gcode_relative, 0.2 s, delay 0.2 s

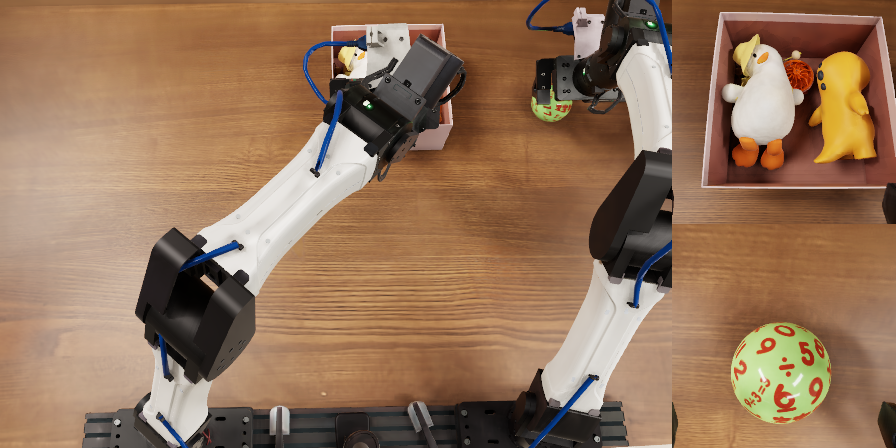R 515 -358 92, 33 0 -94, 1 -100 0, 94. L 448 -46 205, 68 -3 -73, -1 -100 4, 95. Camera 39 30 893, 30 -1 -95, -3 -100 0

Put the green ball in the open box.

T1 G91 G1 X2.2 Y0.0 Z-11.2 A0.0 B-0.1 C0.0 S95.0
T2 G91 G1 X0.5 Y0.1 Z0.0 A0.0 B0.0 C0.0 S95.2
